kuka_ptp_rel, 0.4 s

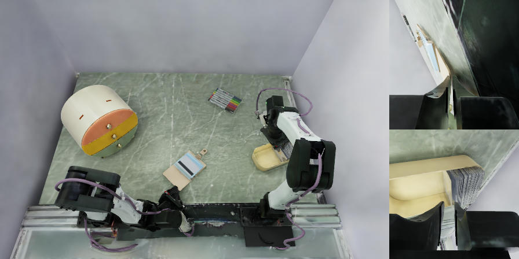R joints -3 92 61 -52 18 -28, 266 -387 79, 12 -31 -94, 38 -86 33, 16. L joints -98 93 16 27 -45 52, 105 44 11, 64 -55 -54, -39 37 -84, 3. Camera -180 10 948, 52 -4 -85, -1 -100 4

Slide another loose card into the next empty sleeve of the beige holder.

R: PTP_REL {A1 0.00, A2 -0.39, A3 -0.53, A4 0.44, A5 -0.11, A6 0.07}
R: GRIP(16.1)
L: GRIP(0.0)
